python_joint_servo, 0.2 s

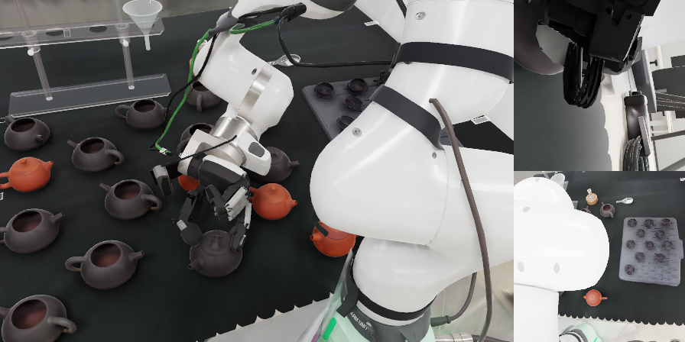R joints -28 34 34 -139 41 111 60, 235 181 54, -78 37 -50, -43 -90 1, 53, tips -13 -77 261, -14 1 267, -38 -48 187, -55 -49 184, -73 -50 175. Camera -247 307 724, 66 -27 -70, -35 -94 4
arm.servo_j([-0.497, 0.588, 0.598, -2.418, 0.708, 1.941, 1.050])
arm.gripper.move(0.053)
arm.move_thumb(-0.013, -0.077, 0.261)
arm.move_index(-0.014, 0.001, 0.267)
arm.move_middle(-0.038, -0.048, 0.187)
arm.move_ring(-0.055, -0.049, 0.184)
arm.move_little(-0.073, -0.050, 0.175)

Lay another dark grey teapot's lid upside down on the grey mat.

arm.servo_j([-0.510, 0.535, 0.618, -2.432, 0.726, 1.908, 1.064])
arm.gripper.move(0.034)
